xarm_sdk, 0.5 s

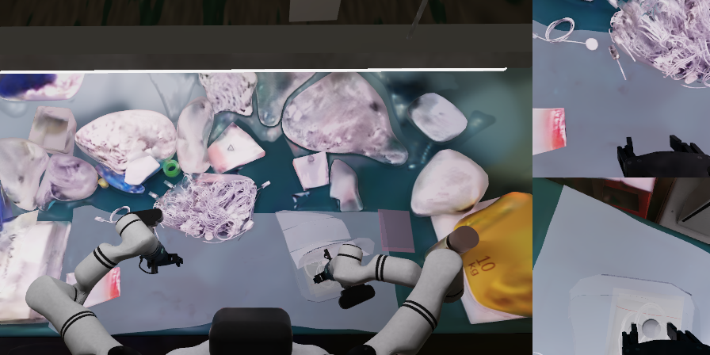R 274 -230 63, 10 2 -99, -39 92 -2, 49. L 299 259 126, 0 0 -100, 14 -99 0, 63. Camera 24 -42 1283, 44 0 -90, -1 -100 0
right.set_servo_cartesian([273.9, -230.4, 63.2, -178.8, 5.9, -156.7])
right.set_gripper_position(650)
left.set_servo_cartesian([298.8, 258.8, 125.7, 179.9, 0.0, 7.8])
left.set_gripper_position(833)

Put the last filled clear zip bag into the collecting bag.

right.set_servo_cartesian([288.5, -224.7, 58.2, -178.4, 8.7, -156.6])
right.set_gripper_position(625)
left.set_servo_cartesian([298.8, 258.7, 125.7, 179.8, 0.0, 7.7])
left.set_gripper_position(850)
